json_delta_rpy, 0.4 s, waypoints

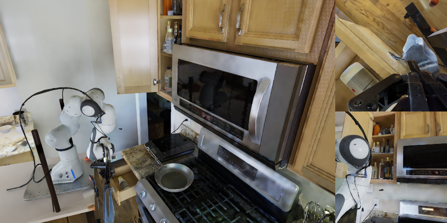R 230 -47 -59, 0 -30 -95, -79 58 -19, 0. Camera 237 -1375 1078, 30 86 -41, 94 -33 0

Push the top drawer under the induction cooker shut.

{"arm": {"position": {"x": 60.0, "y": 14.9, "z": -6.7}, "rotation": {"roll": 1.7, "pitch": -14.3, "yaw": -11.3}}}
